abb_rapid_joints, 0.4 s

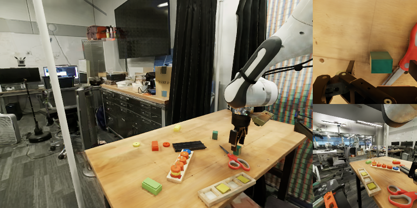R joints -6 -2 -31 -147 0 146 -36, 358 -265 31, 0 0 -100, 2 100 0, 79. Camera 132 468 418, 69 -68 -24, -70 -71 -3
MoveAbsJ [-6.1,-1.9,-30.7,-147.2,0.0,145.5,-35.9], vmax, fine, tool0;
g_MoveTo 79.3;

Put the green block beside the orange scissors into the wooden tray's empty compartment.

g_MoveTo 40.1;
